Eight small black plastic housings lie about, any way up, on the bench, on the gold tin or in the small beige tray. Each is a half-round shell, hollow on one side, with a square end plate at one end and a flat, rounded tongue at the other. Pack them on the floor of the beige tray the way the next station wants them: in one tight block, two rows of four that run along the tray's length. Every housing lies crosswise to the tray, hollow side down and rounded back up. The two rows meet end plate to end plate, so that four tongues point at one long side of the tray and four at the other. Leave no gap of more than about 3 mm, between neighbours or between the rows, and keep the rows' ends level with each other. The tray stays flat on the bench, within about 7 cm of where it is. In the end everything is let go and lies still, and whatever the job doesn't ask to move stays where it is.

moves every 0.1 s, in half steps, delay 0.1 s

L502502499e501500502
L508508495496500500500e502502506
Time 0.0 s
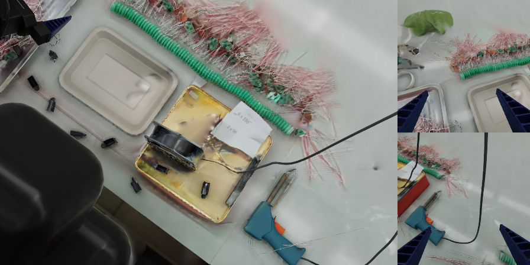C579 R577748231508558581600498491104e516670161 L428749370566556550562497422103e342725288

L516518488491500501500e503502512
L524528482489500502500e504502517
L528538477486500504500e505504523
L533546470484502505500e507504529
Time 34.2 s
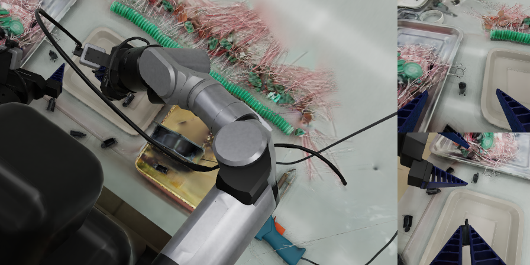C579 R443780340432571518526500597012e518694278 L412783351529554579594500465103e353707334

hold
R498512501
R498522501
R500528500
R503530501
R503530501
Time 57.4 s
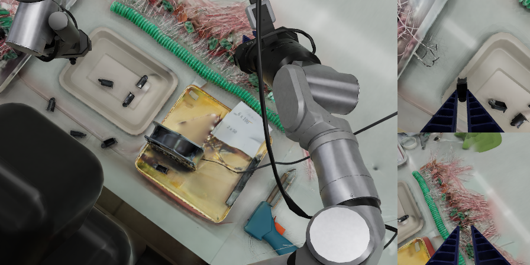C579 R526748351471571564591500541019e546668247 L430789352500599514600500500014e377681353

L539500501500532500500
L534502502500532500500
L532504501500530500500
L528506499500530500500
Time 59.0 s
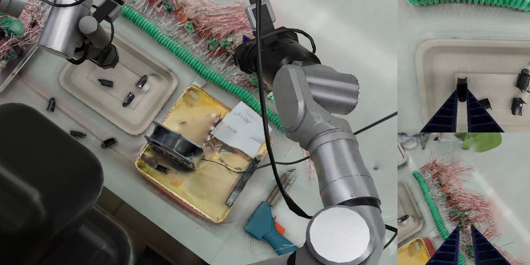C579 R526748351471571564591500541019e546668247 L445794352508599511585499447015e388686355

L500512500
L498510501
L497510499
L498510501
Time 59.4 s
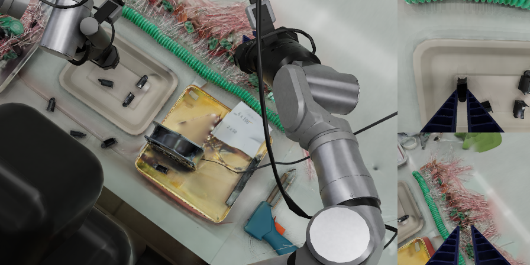C579 R526748351471571564591500541019e546668247 L445796352508599512585499447015e389687354

L497510499
L498506501500500500514
L498504501500500500507
L500504500
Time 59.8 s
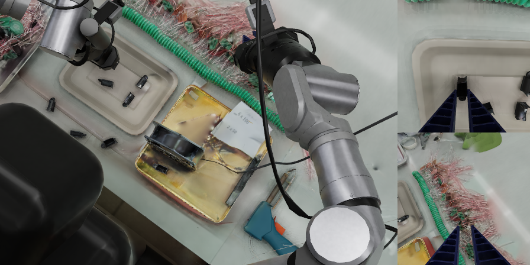C579 R526748351471571564591500541019e546668247 L445797352508599512585499447023e389687354

hold
hold
hold
hold
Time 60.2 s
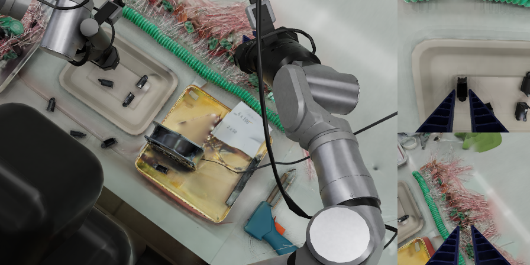C579 R526748351471571564591500541019e546668247 L445797352508599511585499447022e389687354

hold
L500498500500500500528
L500494500500500500528
L500492500500516507518
L499492498499530513500
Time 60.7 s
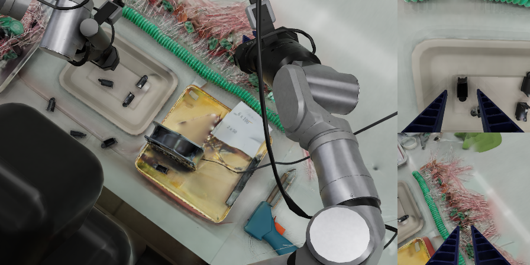C579 R526748351471571564591500541019e546668247 L444796352506599511582501443049e390687354

L501494502497534514500
L498494504498536515500
L500492504498536515500
L501492502497534514500
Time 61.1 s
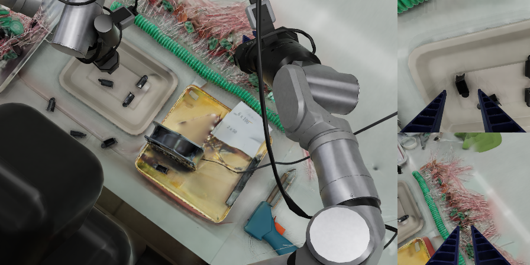C579 R526748351471571564591500541019e546668247 L444796351498600508564507423049e396686355

L502494503497534514500
L501496502498534515500
L503500501498534515500
L501502502497536514500
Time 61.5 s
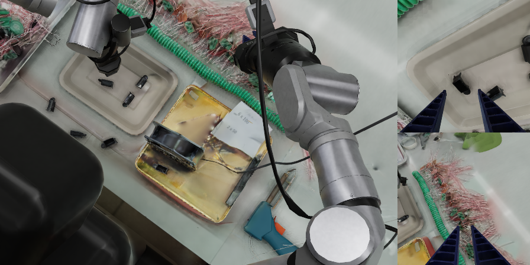C579 R526748351471571564591500541019e546668247 L444795352491599507544511411049e402686354

L499504503497536514500
L499504503498534515500
L500502500498534515500
L501502502498534515500
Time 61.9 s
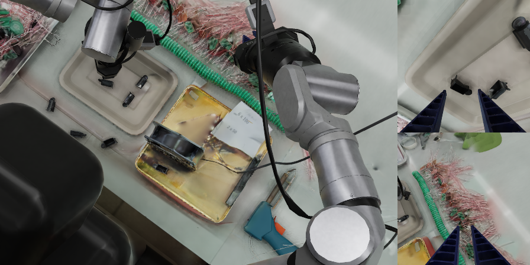C579 R526748351471571564591500541019e546668247 L444796351481598509514512402049e409688352

L499502503498536515500e522518490
L499502503497536514500e520520490
L499502498495534515500
L500502500498534515500
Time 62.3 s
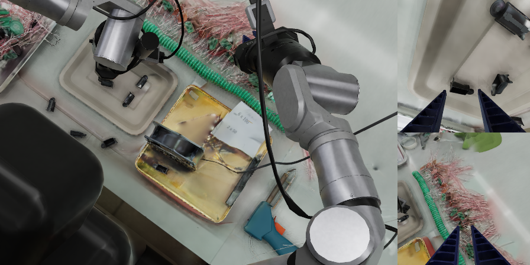C579 R526748351471571564591500541019e546668247 L444797352474596513486509401049e414691350

L499500503498534515500
L500500504497536514500
L500500504497536514500e515518490
L499500503498536515500e512520490
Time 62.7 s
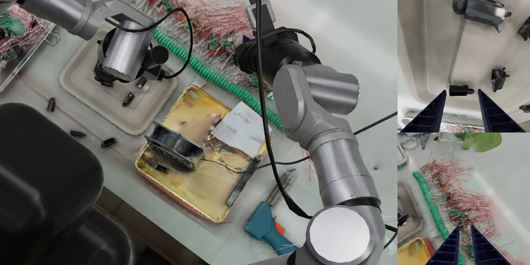C579 R526748351471571564591500541019e546668247 L444797352468593519460505409049e419693348

L500504496497528514500
L502504499496522509500
L498502504499512506500
hold
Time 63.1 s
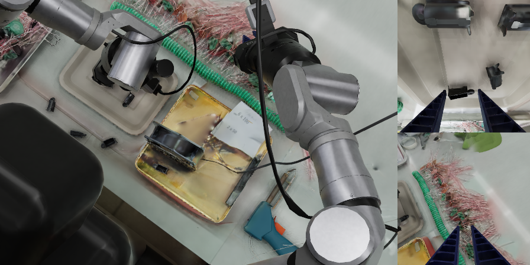C579 R526748351471571564591500541019e546668247 L444798352465591522446499416049e421696347

L501498502502502499481e493512500
L501498502502500499481e491514501
L500500496498500501488
L499500498498500501494
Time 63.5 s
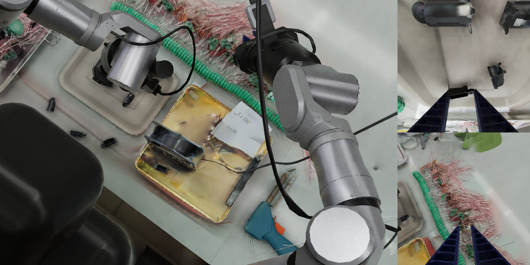C579 R526748351471571564591500541019e546668247 L444798352465591523445500416037e421697347

L500494500500500500494
L500488500500500500494
L501480502500500500504
L501474502
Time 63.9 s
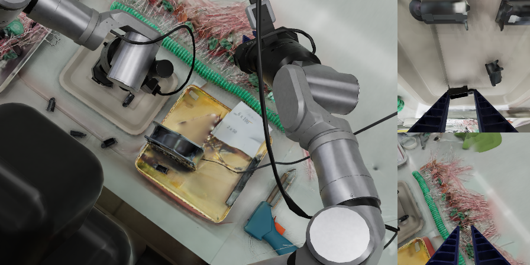C579 R526748351471571564591500541019e546668247 L443796352464591522445499416037e420696347

L503482501
L503494501
hold
hold
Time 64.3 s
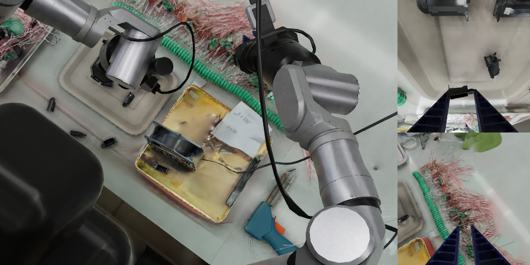C579 R526748351471571564591500541019e546668247 L443794352464591522445499416037e417693349

L503492501502500485500
L503486501503500467500
L501486497502500463500
L502488492502500463500
L500488493501502461500
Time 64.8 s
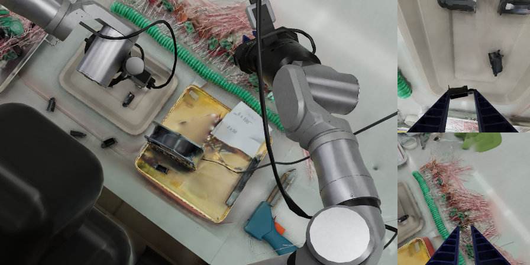C579 R526748351471571564591500541019e546668247 L444792353488596525449516416037e405689353

L495490492500504462500
L494496490500506462500
L494504490500506462500
L492510491498508463500
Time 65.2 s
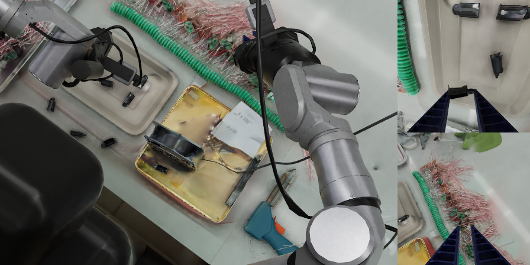C579 R526748351471571564591500541019e546668247 L444791352517595526453531417037e387686354

L493510493497510466500
L494510494496510467500
L495510496495512465500
L494510499493514467500
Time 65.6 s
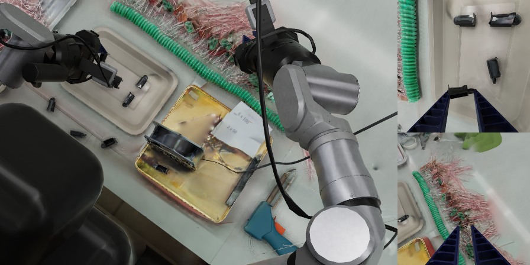C579 R526748351471571564591500541019e546668247 L445792351543588520455540420037e371686351

L493508504492516469500
L494508506488520474500
L493508507484522479500
L496506512480522484500
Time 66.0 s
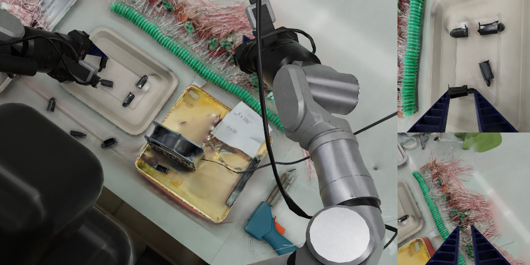C579 R526748351471571564591500541019e546668247 L445794349562578503451541423037e362686347

L496508512476522489500
L499506513475520495500
L498506511474520500500
L498506511472520504500
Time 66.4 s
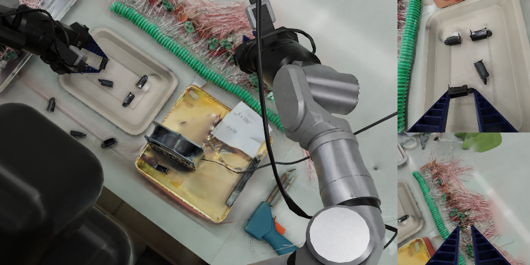C579 R526748351471571564591500541019e546668247 L445795348565572477442528424037e368686350

L496508512471520507500
L496508512472516508500
L496508512471514511500e552550503
L495510510479510508500e536550496
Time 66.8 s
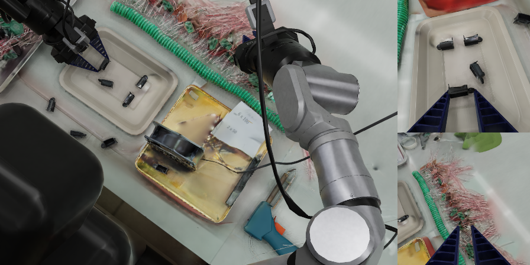C579 R526748351471571564591500541019e546668247 L444795348556567451431505428037e380691352

L500510514489504505500
L498510508495502503500
L499510506
L497508502e487516494
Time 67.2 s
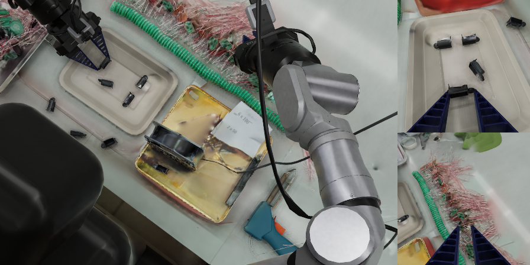C579 R526748351471571564591500541019e546668247 L444797349553565446429500429037e384697352

L498508501e486518493
L502502503502498499514
L500502504502500499507
hold
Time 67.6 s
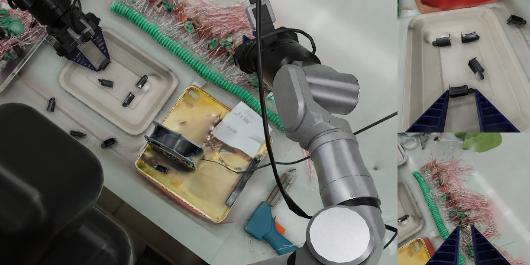C579 R526748351471571564591500541019e546668247 L444797349553565446429500429043e383699351

L499502503
hold
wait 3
L498500501507502515506
L498498501514504529506
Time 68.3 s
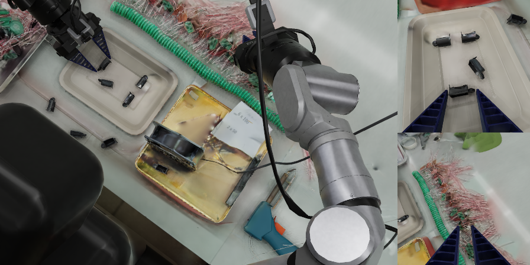C579 R526748351471571564591500541019e546668247 L443798350550569448429498429046e384696352

L506488498518506531500
L502488496519506533500
L500488496519504533500e527444509
L501488494520502532500e532450506
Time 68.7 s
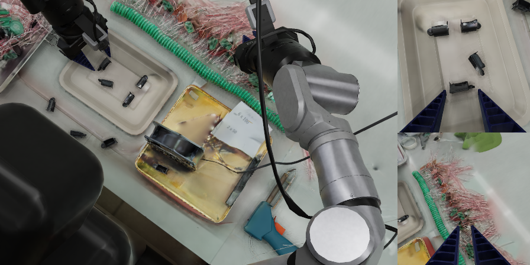C579 R526748351471571564591500541019e546668247 L442797350529586458429489430049e390684355

L509488492521500529500
L508492490521502529500
L505498492523500528500
L503502493524500527500
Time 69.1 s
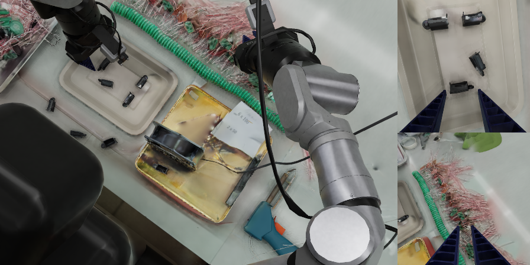C579 R526748351471571564591500541019e546668247 L443796350510596473434486426049e398677355

L500504493526500526500
L500504496526498526500
L500504496528498525500
L499504498529500524500
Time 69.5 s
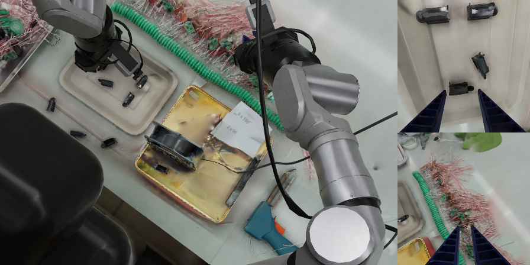C579 R526748351471571564591500541019e546668247 L444797350492599493438490422049e410677353

L497504499529500524500
L498502501531500523500
L499502503529500519500
L499502503526502514500e539534480
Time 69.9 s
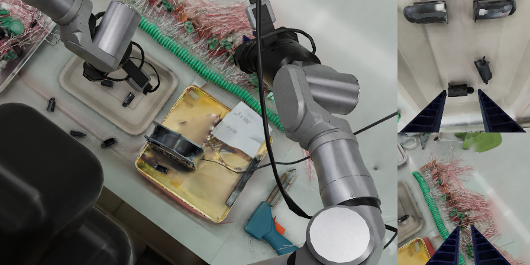C579 R526748351471571564591500541019e546668247 L443798349476596514440497420049e421680349

L499502503515500509492e510532494
L500504496502500503492
L501502502500500500483
L499500503500500500488
